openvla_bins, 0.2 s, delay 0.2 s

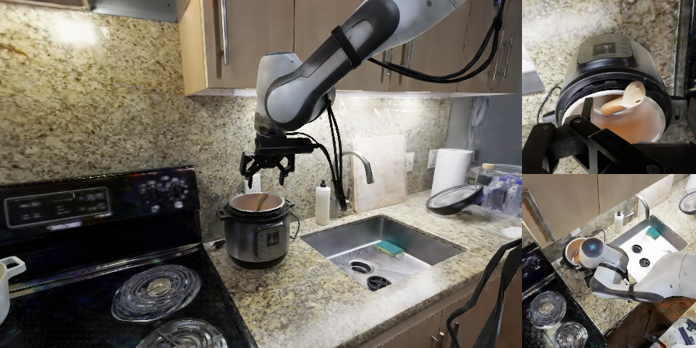R 13 34 723, -6 87 50, -96 8 -25, 89. Camera 675, -2 -97 -24

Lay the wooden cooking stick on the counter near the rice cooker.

128 128 128 128 128 128 255
